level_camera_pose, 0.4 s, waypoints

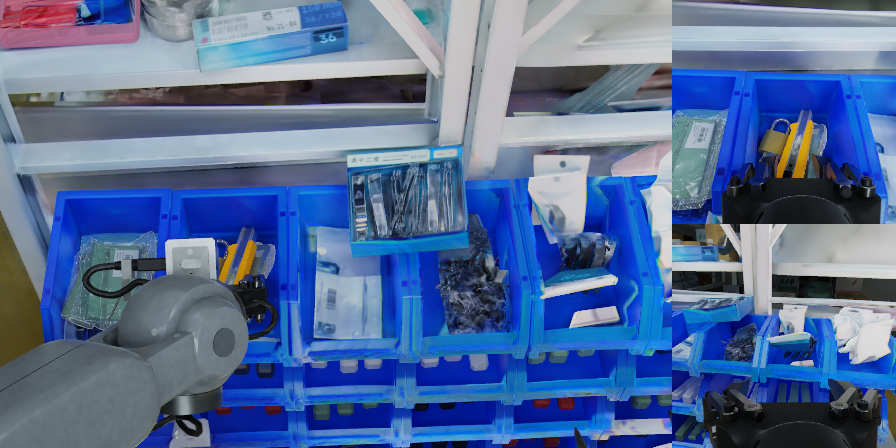R 264 884 405, -16 27 95, 98 -3 17, 89. L -111 928 585, 1 74 67, 100 -5 4, 41. Camera 968, 0 81 58, 100 0 0
R566721351484527595598497517089 L472732396501574567600495504041

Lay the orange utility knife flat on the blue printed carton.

L472735396501574567600495504042
